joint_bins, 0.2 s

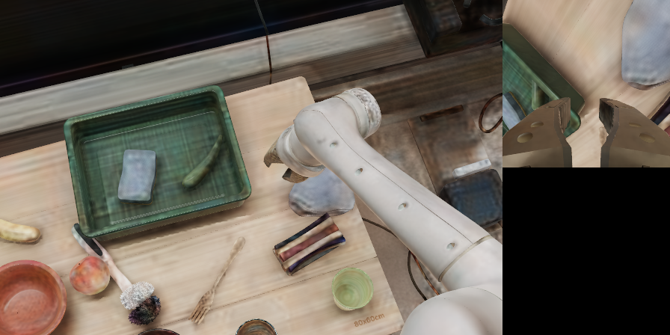R joints -22 55 46 57 -25 65 -116, 671 -248 131, 23 25 -94, -72 -61 -34, 53. Camera 209 -48 1226, 40 -12 -91, -29 -96 0

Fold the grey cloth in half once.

131 131 119 124 124 127 144 68
